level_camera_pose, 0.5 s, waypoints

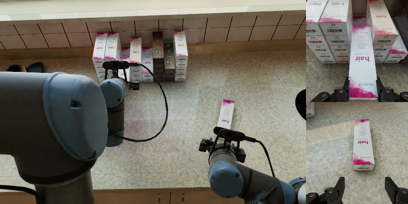R 211 800 395, 22 71 67, 95 0 -31, 70. L -143 758 636, -1 70 71, 100 0 1, 44. Camera 844, -3 81 59, 100 3 0
R553700349522571567595500469070 L464689409499570571600500501044

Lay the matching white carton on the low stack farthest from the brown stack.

L464691425499570571600500501004
